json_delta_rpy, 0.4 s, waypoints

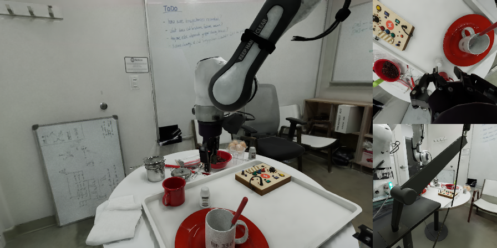R 578 167 184, 2 -3 -100, -57 82 -4, 52. Camera 119 489 480, 86 -44 -26, -47 -88 -4

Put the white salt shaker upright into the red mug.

{"arm": {"position": {"x": 23.3, "y": 4.4, "z": -27.5}, "rotation": {"roll": 2.1, "pitch": 1.1, "yaw": 1.0}, "grip": 0.62}}
